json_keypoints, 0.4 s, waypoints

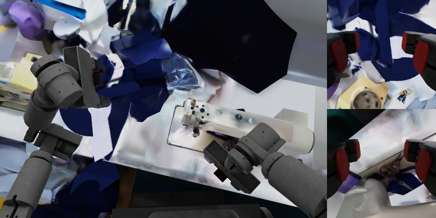R 227 -188 67, 11 -13 -98, 75 67 -1, 106. L 547 267 164, 34 -9 -94, -94 -6 -34, 106. Camera 69 55 1126, 37 -2 -93, -3 -100 1
{"right": {"points": [214.0, -172.4, 185.6, 180.4, -230.3, 67.8, 274.4, -146.4, 67.1]}, "left": {"points": [506.2, 277.1, 276.5, 488.1, 262.7, 142.9, 606.4, 270.5, 185.5]}}

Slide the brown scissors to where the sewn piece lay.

{"right": {"points": [214.6, -170.5, 186.9, 181.0, -228.1, 68.9, 275.0, -144.1, 68.5]}, "left": {"points": [498.8, 280.9, 275.5, 479.9, 264.8, 142.3, 598.3, 276.8, 183.6]}}
